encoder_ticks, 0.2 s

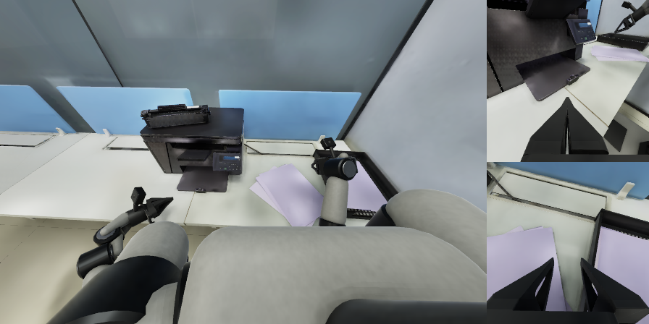R joints 19 -2 8 -146 -72 67 -80, 491 -285 106, 68 7 -73, 18 -98 7, 45. L joints 47 23 54 -122 28 2 -82, 336 352 67, 70 -67 -26, -69 -72 1, 0. Torso joints 583. Base. Camera 61 60 564, 70 0 -71, 0 -100 0
2266,2030,2143,389,1229,2816,1133,45,2579,2310,2663,660,2367,2076,1111,0,583,0,0,2048

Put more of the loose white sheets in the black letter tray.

2267,2027,2128,388,1229,2822,1132,46,2579,2310,2663,660,2367,2076,1111,0,583,0,0,2048
